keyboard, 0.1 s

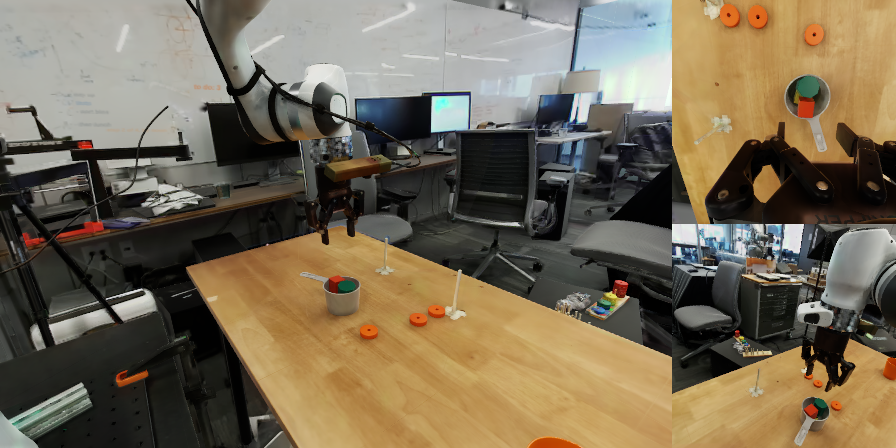R -8 255 694, 3 100 0, -84 3 -54, 66. Camera 425, -2 31 95, 100 5 0

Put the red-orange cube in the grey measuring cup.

> z22
